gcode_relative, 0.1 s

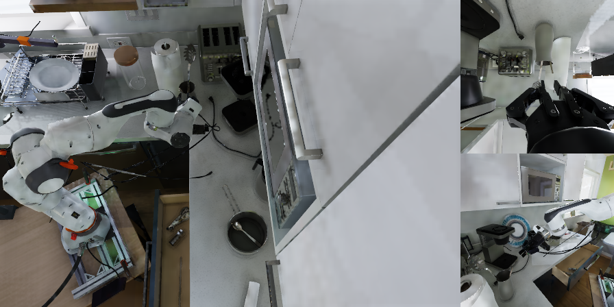R 631 197 249, 41 81 -41, -89 45 0, 30. Camera 358 -620 1315, 25 39 -89, 85 -52 1

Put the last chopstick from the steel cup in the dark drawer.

G91 G1 X-0.3 Y13.6 Z-11.0 A0.5 B-1.7 C0.6 S30.3
